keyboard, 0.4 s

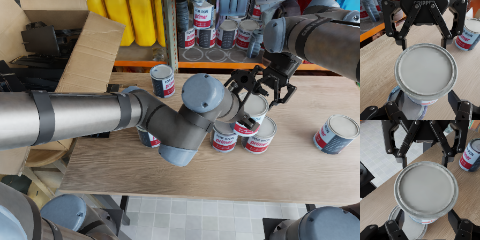R 235 558 480, -46 79 -41, -66 0 75, 76. L 175 556 427, 47 78 41, 66 0 -75, 76. Camera 754, -2 80 60, 100 3 0

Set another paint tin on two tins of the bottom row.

R> d3 f1 w3 x1 L> a2 f5 s3 x1
